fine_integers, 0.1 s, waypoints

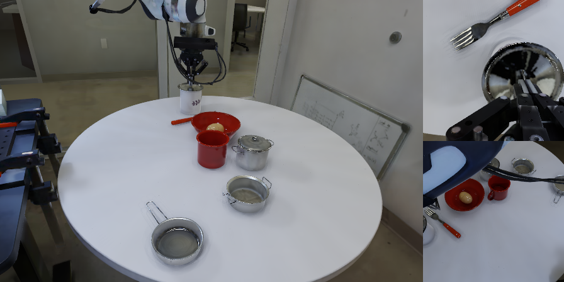R 675 306 118, -1 0 -100, -93 37 1, 2. Camera 327 -626 450, 38 77 -51, 91 -40 6
67453,30600,11848,17593,-25963,-64,241

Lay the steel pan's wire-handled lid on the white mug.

67340,30597,12104,17600,-26017,-42,2355
